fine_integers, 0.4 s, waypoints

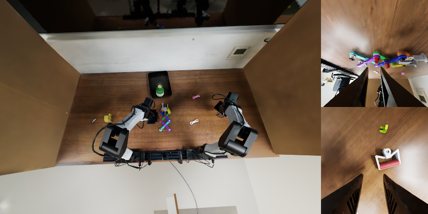R 316 -440 80, 25 -30 -92, -74 -67 2, 43. L 255 45 70, -7 -50 -86, 100 -9 -2, 26. Camera 28 26 910, 37 0 -93, -4 -100 -1
31582,-44046,8041,26618,-11789,5308,4267,25461,4548,7010,20201,18631,-5690,2633

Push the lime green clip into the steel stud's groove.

35458,-50540,7709,24674,-13216,6841,4262,25666,4730,7419,20159,18474,-5485,2718
